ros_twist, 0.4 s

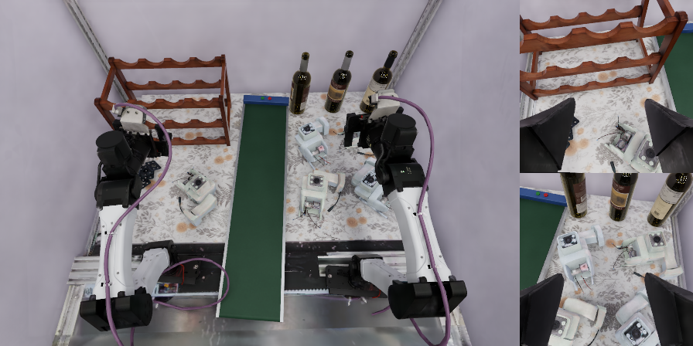R 364 -259 341, 94 15 -30, 17 -98 7, 87. L 306 330 331, 98 -4 -22, -5 -100 -2, 76. Camera -166 -5 987, 48 4 -88, 7 -100 0

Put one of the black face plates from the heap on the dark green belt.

right_twist: {linear: {x: -0.157, y: 0.173, z: -0.114}, angular: {x: -0.06, y: 0.48, z: 0.28}}
right_gripper: {position: 0.087}
left_twist: {linear: {x: 0.020, y: 0.182, z: -0.219}, angular: {x: 0.10, y: 0.72, z: -0.04}}
left_gripper: {position: 0.075}
